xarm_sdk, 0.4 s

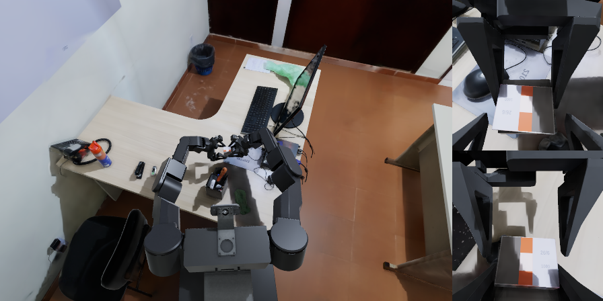R 570 -39 134, -4 81 -59, 100 4 0, 53. L 568 -8 136, 4 -82 -57, -100 -6 1, 73. Camera -189 3 1321, 54 -2 -84, -4 -100 -1
right.set_servo_cartesian([570.0, -38.9, 134.0, -179.5, -54.1, 92.1])
right.set_gripper_position(448)
left.set_servo_cartesian([568.4, -7.6, 136.2, 179.3, -55.4, -86.1])
left.set_gripper_position(618)

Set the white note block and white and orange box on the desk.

right.set_servo_cartesian([569.8, -38.9, 133.4, -179.3, -54.1, 91.8])
right.set_gripper_position(98)
left.set_servo_cartesian([568.6, -6.8, 135.3, 179.4, -55.2, -86.2])
left.set_gripper_position(157)
